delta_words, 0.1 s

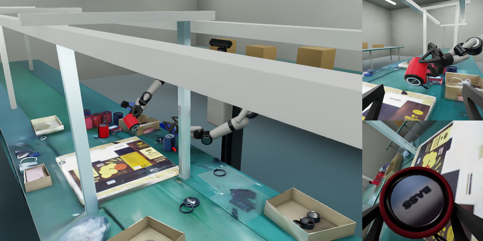R -318 684 1898, -22 20 -95, -55 79 29, 76. L -70 639 1752, -82 -27 51, 53 -1 85, 89. Camera 859, 0 34 94, 100 0 0

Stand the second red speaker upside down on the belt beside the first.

R left 43 down 15 away 14 tipaway 13 cw 6 tipleft 8 close 14 L up 3 near 1 tipaway 0 open 1
